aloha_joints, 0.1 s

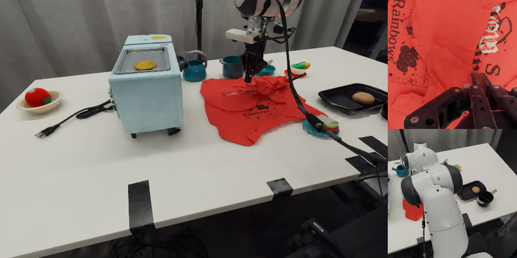R joints -7 49 -2 -76 9 122 70, 722 -84 70, -4 11 -99, 99 13 -3, 8. Camera 137 378 391, 73 -28 -62, -38 -93 -3
[-0.124, 0.851, -0.034, -1.334, 0.156, 2.134, 1.217, 0.09]

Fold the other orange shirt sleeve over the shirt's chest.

[-0.087, 0.911, -0.045, -1.260, 0.169, 2.157, 1.333, 0.00]
